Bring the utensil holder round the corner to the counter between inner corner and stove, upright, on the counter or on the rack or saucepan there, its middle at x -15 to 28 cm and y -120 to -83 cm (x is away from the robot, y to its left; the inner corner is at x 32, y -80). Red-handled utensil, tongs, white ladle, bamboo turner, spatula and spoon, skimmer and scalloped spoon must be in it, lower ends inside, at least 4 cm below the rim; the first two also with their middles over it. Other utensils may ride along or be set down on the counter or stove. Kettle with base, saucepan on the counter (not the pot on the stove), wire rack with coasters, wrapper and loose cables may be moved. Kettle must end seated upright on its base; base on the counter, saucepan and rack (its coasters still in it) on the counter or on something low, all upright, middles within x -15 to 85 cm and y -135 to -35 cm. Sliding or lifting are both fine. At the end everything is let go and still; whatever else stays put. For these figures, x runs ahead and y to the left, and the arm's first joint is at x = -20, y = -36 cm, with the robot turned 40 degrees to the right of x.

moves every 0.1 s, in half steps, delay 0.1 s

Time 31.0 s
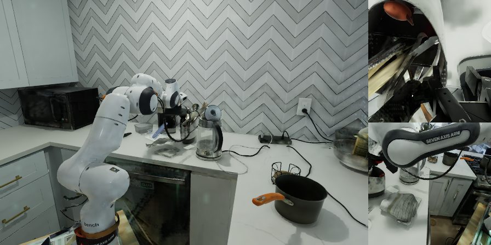C516 R491596604514585551401507516037e446532458

R520522531
R520516528503502494500
R518512527503502494500
R517508523501502493500
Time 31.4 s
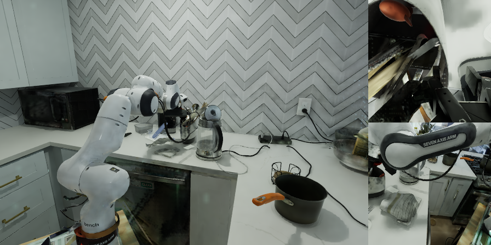C516 R491598605514585551401507516037e446534459

R518506521501502493500
R517506520501502493500
R518508518
R516510516
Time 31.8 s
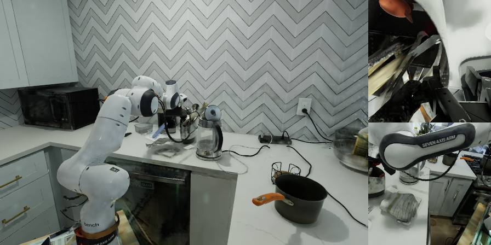C516 R492598606515585551402508515037e446535460

R510508513
R506504509
R503498506
R501496501
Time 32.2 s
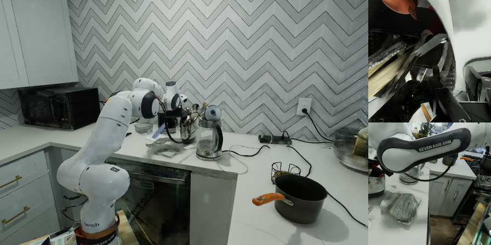C516 R493600608517585551402510516037e447537462

R501496499
R500498497
R499500496
R499500496
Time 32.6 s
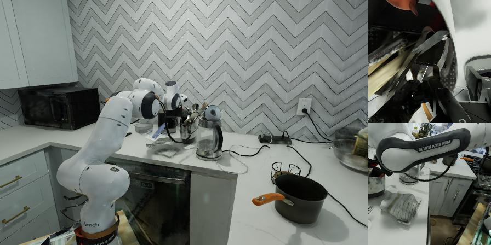C516 R494600608517584551402510517037e447537462

R499500496
R499500496
R499500496
R499500496
R499500496
R499500496
R499500496
R499500496
R499500496
R499500496
R499500496
R499498496
R499498496
R500498497
R499498499
hold
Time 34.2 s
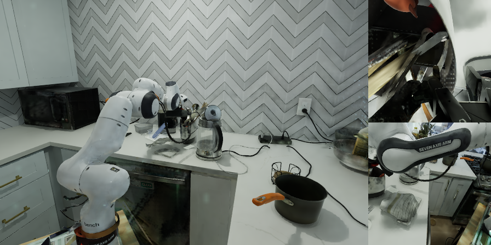C516 R493599608517584551402510517037e447537462

hold
hold
hold
R500500500500500503464
R500500500500500503464
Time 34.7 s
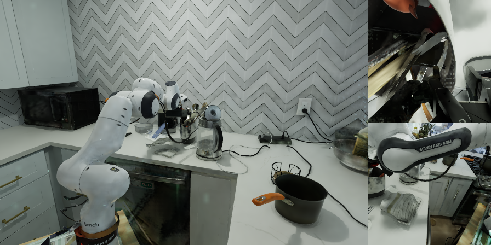C516 R493599608517584551402510517033e447537462

R500500500500500503467
R499500501500500503477
R497500503500500503486
R494500503500498503494
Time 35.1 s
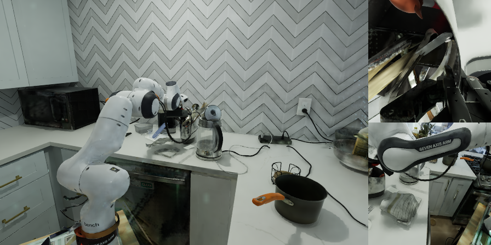C516 R494599607517584551402510517005e447537462

R494500503
R494500503
R494500503
R494500503
R494500503
R494500503
R496500501
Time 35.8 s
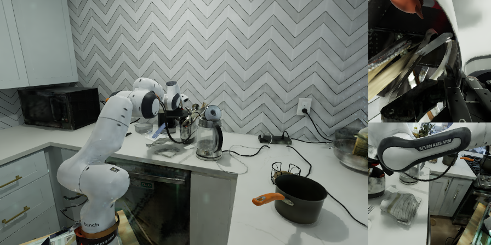C516 R494599607516584551402509517005e447537461

R497484503
R499468501
R499438496500500497496
R501406493501502499496
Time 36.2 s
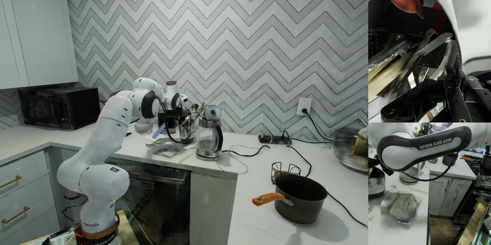C516 R493599607515585550402508516005e447536461

R499368470503508497496
R499332450506514494496
R506344458509514492496
R499344431510520490496
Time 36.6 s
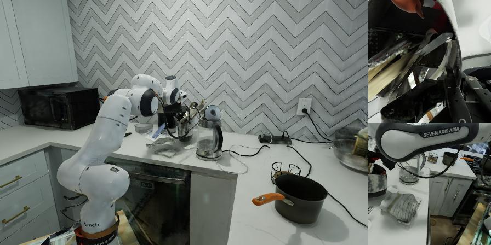C516 R489588603513587547402506518005e445532458

R496354405509524489496
R489364376506530489496
R499390394506524489496
R495390381506526489496
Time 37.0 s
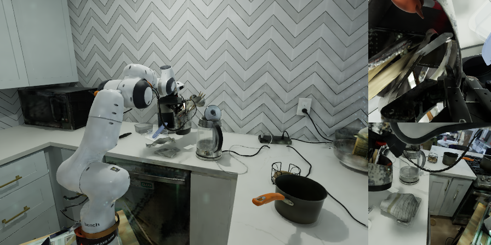C516 R485575593517587546404505526005e440522448

R497400387507526487496
R499404385507526487496
R497408390509524489496
R503416409510520490496
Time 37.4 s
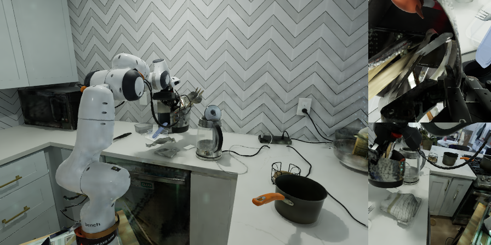C516 R481568579522588543407507535005e435513436

R509420421511518489496
R513426431511516489496
R514428441510514487496
R517430449511514489496
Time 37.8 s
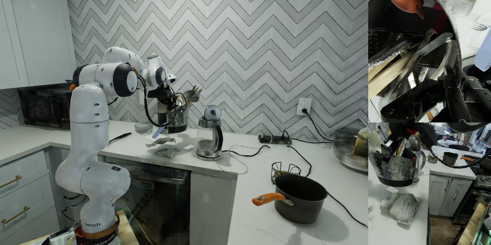C516 R478565569525588541409507540005e432509427

R519430456511512489496
R521432465511512489496
R523432469511510489496
R521432473511510489496
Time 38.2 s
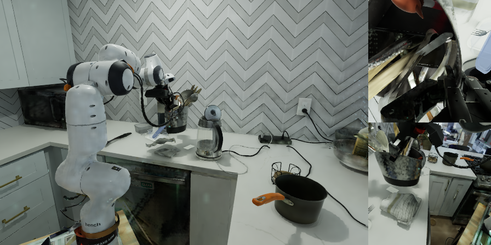C516 R477564564526588540410507543005e430507422

R521432476511508489496
R521432476511508489496
R523432480511508489496
R525434486511508489496
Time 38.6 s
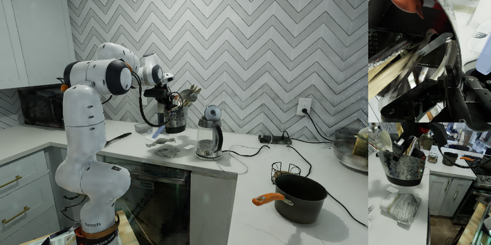C516 R476563562526588539411507545005e430507420

R527436490513508487496
R527438493513506487496
R527438496513506487496
R527436499513506487496
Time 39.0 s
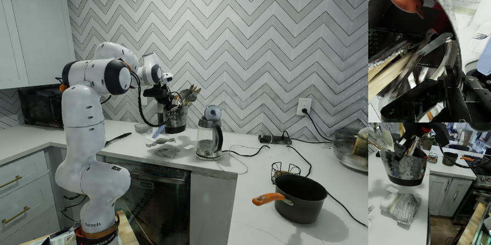C516 R476562561528588539411508546005e429506418

R524442499511504489496
R517456503510502493496
R510478504506500497496
R503496508
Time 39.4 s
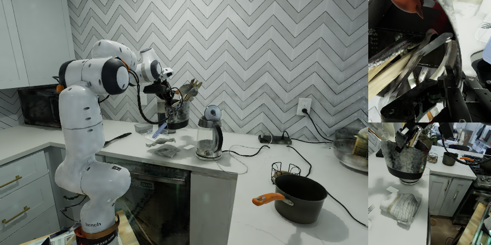C516 R479554559532584543413509548005e429506415

R501510510
R499512510
R501510510
R503508508
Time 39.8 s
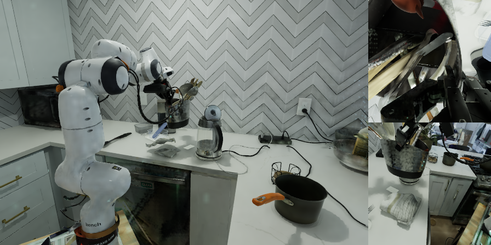C516 R479555560532584543413509548005e429506415

R503504506
R503498503
R501496501
R501494501
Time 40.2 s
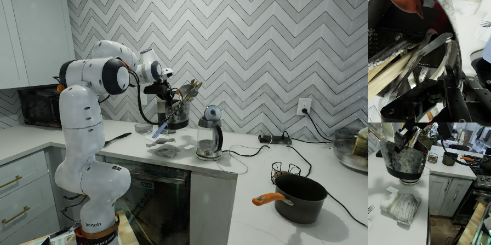C516 R479556561532584543413509548005e429506416

R501494501
R501494501
R503496500
hold
hold
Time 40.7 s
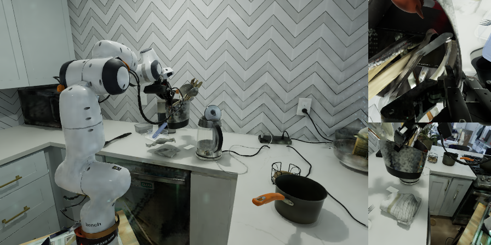C516 R479555561532584543413509548005e429506416

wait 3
R493494470497504500496
R489486441497510500496
R485480414499516499496
R482478414500514500496
R480480398500516500496
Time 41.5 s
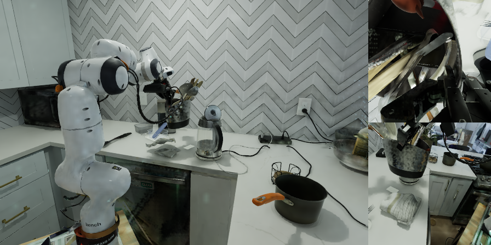C516 R480553557534584542414509551005e428505413

R482484388500518500496
R483488378499520499496
R486494398499516499496
R492496395500516497496
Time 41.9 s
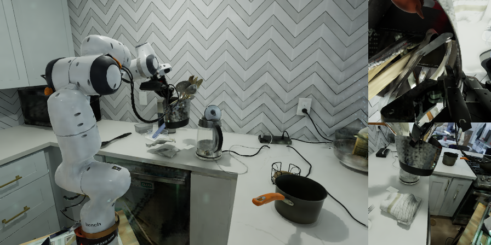C516 R479549545536585539418508557005e425504403

R497498393500518497496
R503498384500520497496
R500500401499516496496
R507498400499516496496
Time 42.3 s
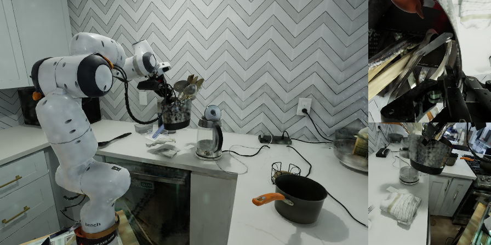C516 R480547532539585536424508564005e422505393

R513498400499518496496
R520498393500520497496
R517500410500516497496
R523500410500516497496
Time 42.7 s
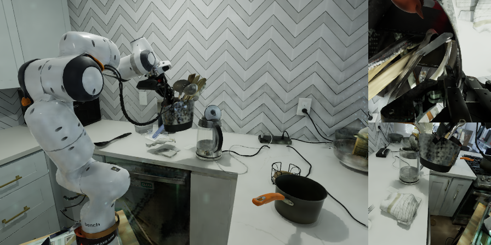C516 R484546520542585533429508570005e419506385

R529502407500516497496
R537502401500518497496
R530504417500514497496
R533504417500514497496
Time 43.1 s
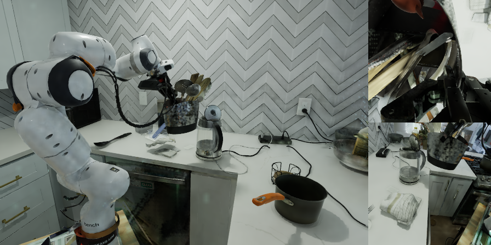C516 R490545509544585530434508575005e416508379

R537504415497514497496
R544504411497516497496
R534504427497512497496
R538504425499512496496
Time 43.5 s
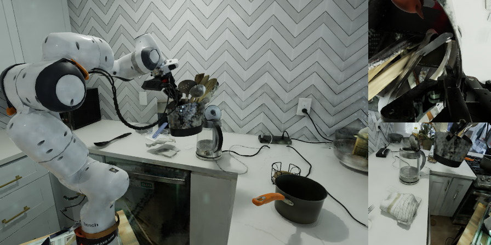C516 R496545500546585527439508579005e414509375

R540504424499512496496
R548504418497512497496
R537504429497510497496
R540504429497508497496
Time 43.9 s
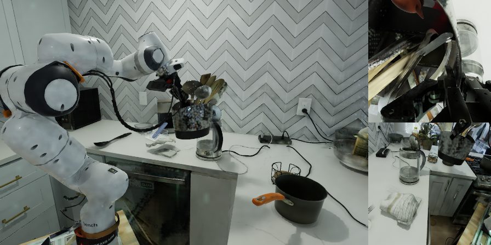C516 R504544491548585524445508583005e412510372

R543506429497508497496
R550506425497510497496
R538506436497508497496
R541506436496508496496
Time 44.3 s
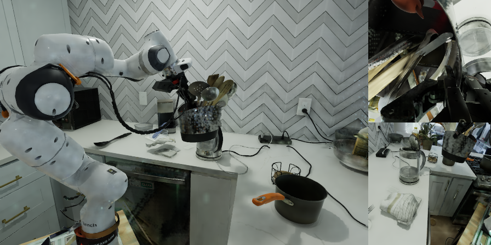C516 R513544480549585520452507587005e411511371

R544506436496508496496
R551506432497508497496
R538504445497506497496
R543502444497506497496
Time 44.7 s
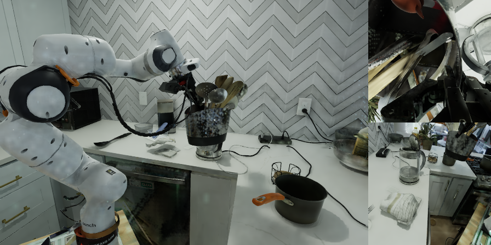C516 R521545470550585517457508590005e410511370

R547500445499506496496
R557498441499508496496
R547496453497506494496
R552494453497506494496
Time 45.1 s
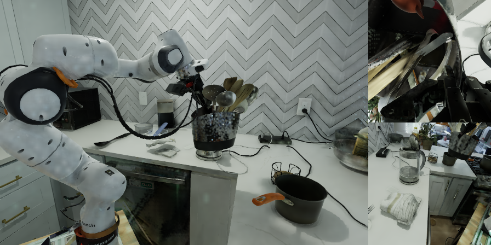C516 R529546461550585513462508592005e410512370

R558494456497506494496
R568496452499508496496
R558496465497506494496
R561498462497506494496
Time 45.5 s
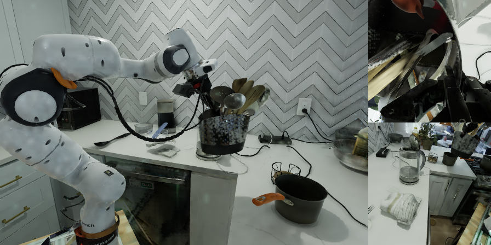C516 R535546453551585511467507594005e410511371

R565498461497508494496
R572498454497508494496
R561496465497506494496
R564496462496506496496
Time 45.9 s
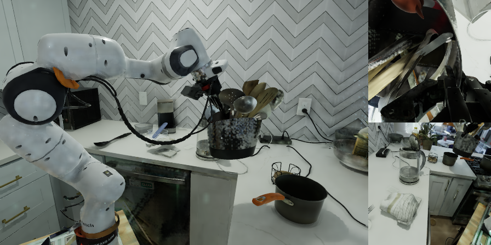C516 R544546445552585508473507596005e411510372

R565496461496508496496
R572498454496508496496
R561496465496506496496
R564498462496506496496
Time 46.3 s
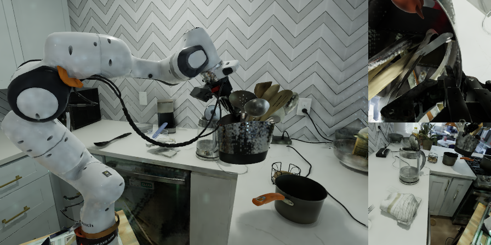C516 R553547435552585505479507597005e414509375

R567498459496508496496
R572500454497510494496
R561500465497506494496
R564502462496506496496
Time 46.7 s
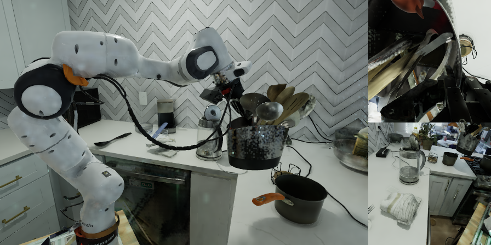C516 R560548427552585502484508598005e417508377

R567502462497508497496
R574502455497510497496
R562502469497506497496
R564504468500506497496
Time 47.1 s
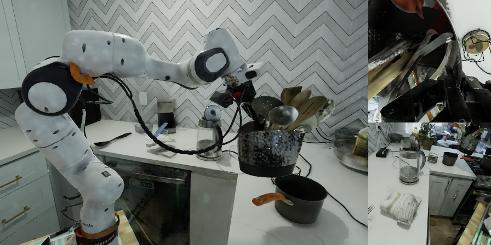C516 R568549418553585497491509599005e421507381

R568508466500508497496
R575510459500510497496
R562506469500506497496
R567510468499508499496
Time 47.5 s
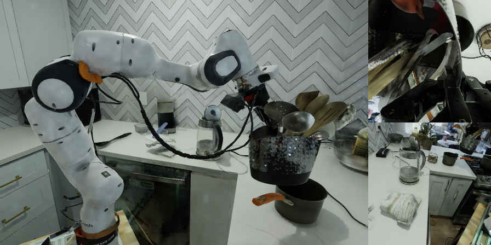C516 R576551410553585494497509600005e426506384

R569512465500508497496
R576516458500510497496
R565512469499508496496
R568516466497508497496
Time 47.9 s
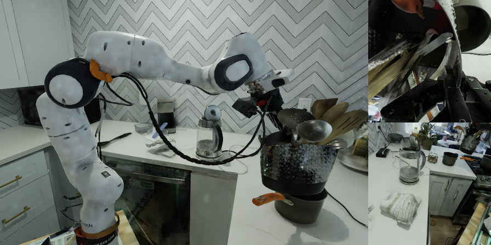C516 R584554402552585491503508600005e432506389

R572520465497510497496
R579526461500512497496
R569520468497508497496
R572526465497510497496
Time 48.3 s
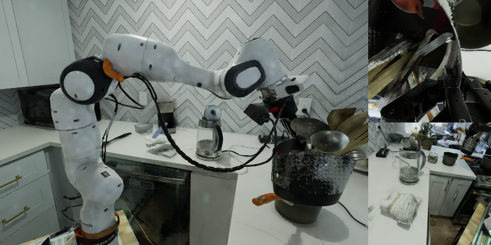C516 R592558395551585489509508599005e439506395

R574530463497510497496
R579536458499512496496
R568530463496510496496
R571536463496510496496
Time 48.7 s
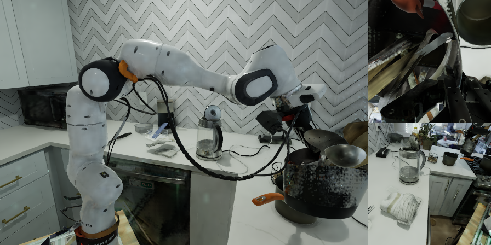C516 R600563389550586486514508599005e447508403

R572544465496512496496
R576550461496512496496
R565540466496510496496
R564550468496510496496
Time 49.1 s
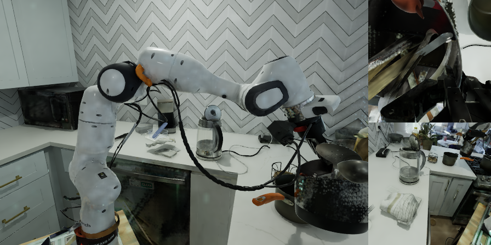C516 R608572383549585482521509597005e458513410

R562556472499510496496
R562566472500510494496
R552552476500508494496
R544558479499506496496
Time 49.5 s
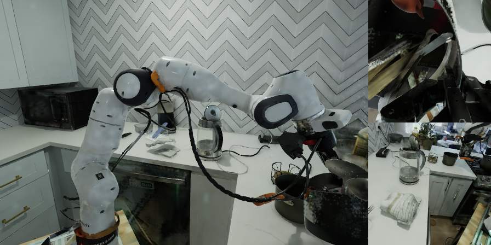C516 R614580380548585479525510596005e465517414

R534558483499504496496
R530556487
R524550487503502494496
R521542487503502494496
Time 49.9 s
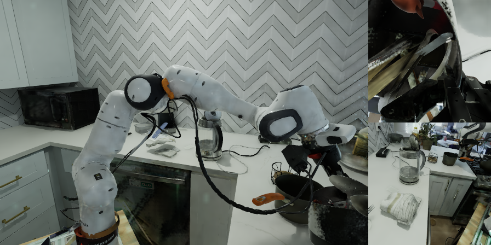C516 R618590379547585477527511596005e471521416

R516526487503502494496
R511520489
R509514492
R506514492
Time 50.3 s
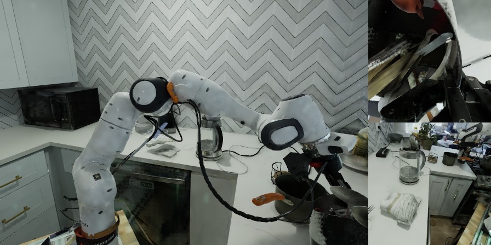C516 R620596378547585476528511595005e474524417

R506514492
R503516492
R501518490
R500520492
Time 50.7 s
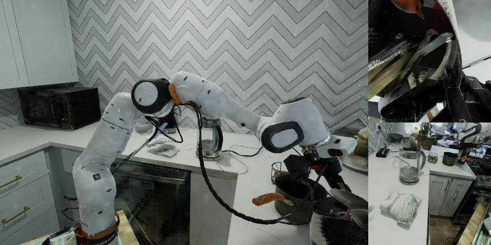C516 R620597378547585476528511595005e475525417

R499514490
R499510490
R497504492
R497502492
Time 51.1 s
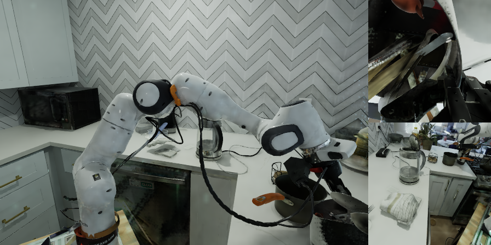C516 R621599378547585476528511595005e476525418

R496500490
R496500490
R494502491
R493502496
